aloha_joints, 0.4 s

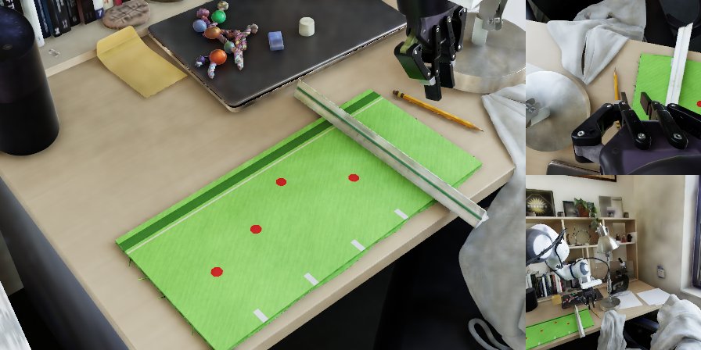R joints 7 46 6 -83 -20 115 -38, 660 88 71, -15 -27 -95, -86 51 -1, 29. Camera -151 173 701, 69 13 -71, 18 -98 -1
[0.125, 0.800, 0.111, -1.451, -0.347, 2.009, -0.657, 0.34]

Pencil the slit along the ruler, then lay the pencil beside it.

[0.167, 1.001, 0.079, -1.202, -0.387, 1.913, -0.703, 0.33]
